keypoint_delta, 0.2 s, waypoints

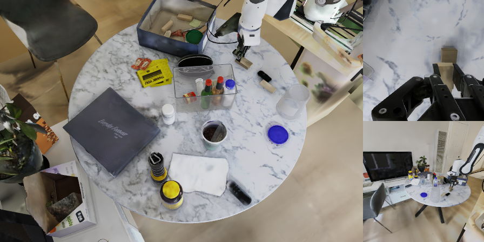R 274 1042 857, 0 100 0, 68 0 74, 24. Camera 1094, 0 89 45, 100 0 0

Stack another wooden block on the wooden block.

R498502513518499519485499485
